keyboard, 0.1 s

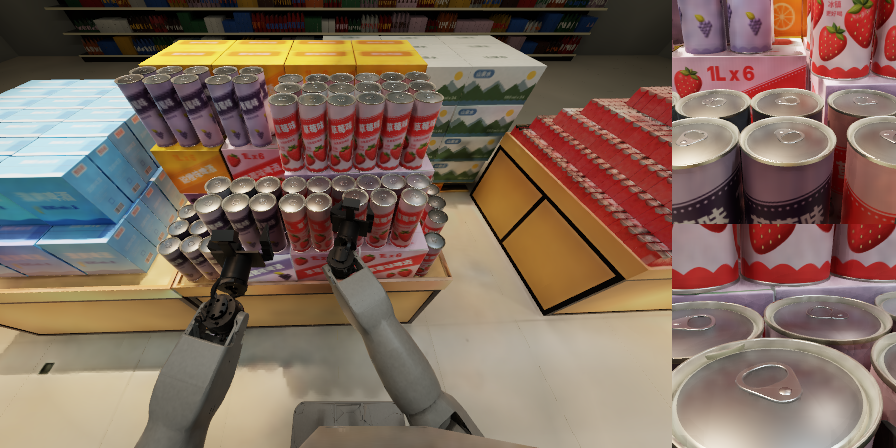R 60 496 483, 22 0 97, 97 0 -22, 78. L -220 447 349, -1 0 100, 100 1 1, 89. Base. Camera 697, 0 77 63, 100 0 0

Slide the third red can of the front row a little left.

R> a2 f6 s1 k2 q1 x20
